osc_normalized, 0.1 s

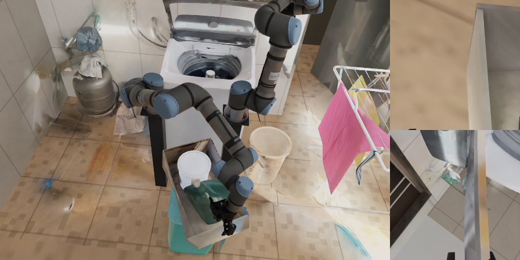R 472 -370 1286, 23 94 -27, -81 2 -59, 29. L -715 -185 782, -15 25 -96, 89 46 -2, 87. Camera -1357 -90 2103, 69 4 -73, 10 -99 4

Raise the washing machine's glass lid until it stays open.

[0.037, 0.000, 0.009, -0.004, 0.028, -0.011, 0.35, 0.000, 0.000, 0.000, 0.000, 0.000, 0.000, -0.99]
